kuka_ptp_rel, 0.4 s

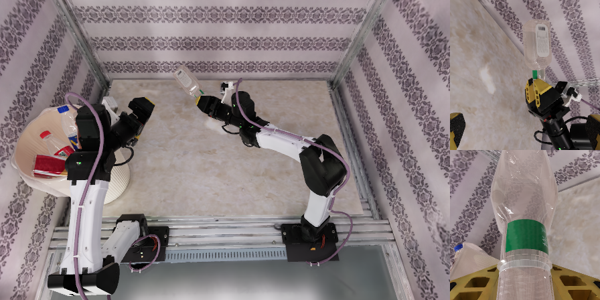R joints 39 105 73 26 -17 54, 406 84 260, 56 82 -12, 40 -40 -82, 27. L joints -1 50 68 -43 23 -57, 274 237 354, 83 -39 -40, 17 -51 85, 92. Camera -181 25 950, 49 -3 -87, -3 -100 2

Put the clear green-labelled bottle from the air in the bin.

R: PTP_REL {A1 5.09, A2 -6.05, A3 -4.40, A4 1.34, A5 4.17, A6 12.85}
R: GRIP(2.6)
L: PTP_REL {A1 -11.60, A2 -2.31, A3 -13.50, A4 20.86, A5 -9.03, A6 -14.10}
L: GRIP(93.0)
